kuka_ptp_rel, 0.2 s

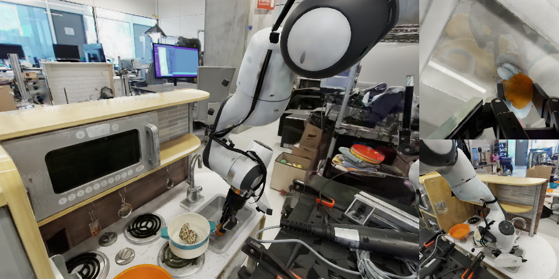R joints 7 75 -14 -92 95 156 -127, 570 -82 37, 23 21 -95, -64 77 1, 36. Camera 241 404 604, 60 -71 -37, -76 -65 4

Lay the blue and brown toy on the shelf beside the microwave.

PTP_REL {A1 -0.01, A2 0.17, A3 0.13, A4 0.14, A5 0.79, A6 0.31, A7 -0.73}
GRIP(0.1)
